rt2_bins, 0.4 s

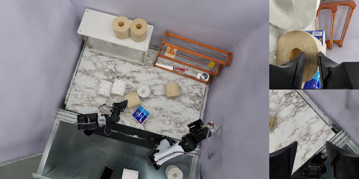R 161 -456 300, 50 -48 -72, -69 -72 0, 67. L 236 63 88, 98 -12 -16, 14 -16 98, 30. Camera 98 -43 1522, 17 4 -98, 25 -97 0

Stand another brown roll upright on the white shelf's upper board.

0 128 128 128 128 128 128 63 128 128 156 129 128 128 255
